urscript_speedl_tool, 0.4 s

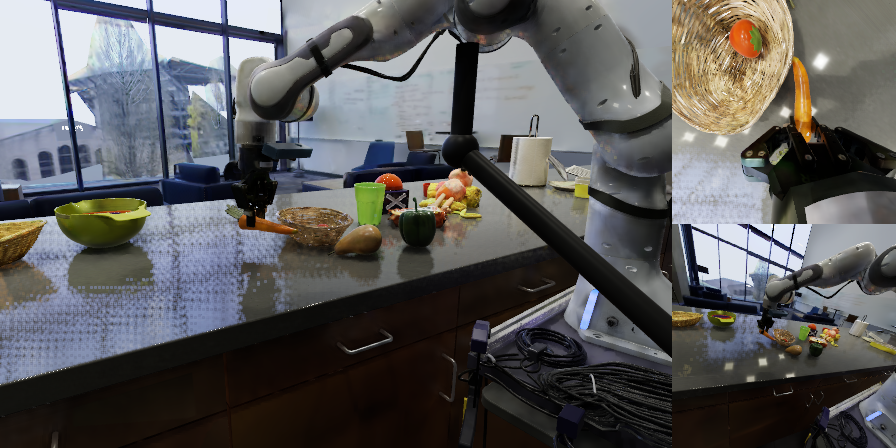R -181 218 910, -4 100 -4, -46 -5 -89, 31. Camera 279, 0 24 97, 100 0 0

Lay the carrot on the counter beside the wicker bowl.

speedl(in_tool([-0.001, 0.004, 0.024, 0.00, 0.03, -0.05]), a=5)
rq_move(255)
